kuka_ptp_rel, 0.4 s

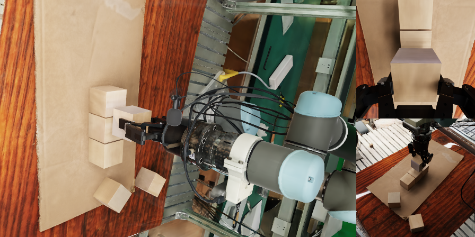R joints -10 -83 96 -100 -90 -108, 537 24 123, 0 0 -100, 98 18 0, 59. Camera 1077 -87 622, -81 11 -57, -58 -20 79

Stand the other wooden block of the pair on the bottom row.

PTP_REL {A1 -0.23, A2 0.46, A3 1.61, A4 -2.07, A5 0.00, A6 -0.23}
GRIP(19.6)
